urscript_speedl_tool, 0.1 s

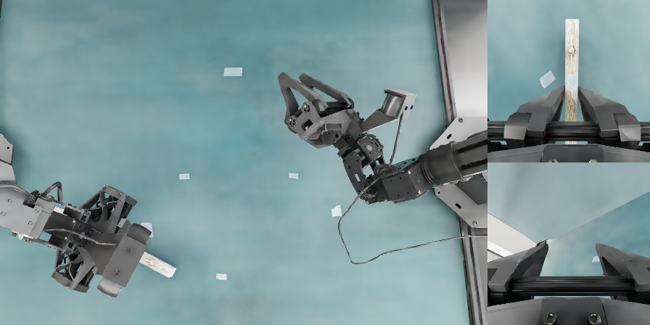R 116 626 274, -53 7 84, 60 73 32, 64. L -158 717 14, 34 93 -17, -45 0 -89, 15. Camera 769, 5 98 21, 100 -5 0

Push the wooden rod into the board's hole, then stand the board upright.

speedl(in_tool([0.000, 0.000, 0.000, 0.00, 0.00, 0.00]), a=5) # right
rq_move(15) # right
speedl(in_tool([-0.003, -0.001, 0.010, 0.00, 0.00, 0.00]), a=5) # left
rq_move(255) # left
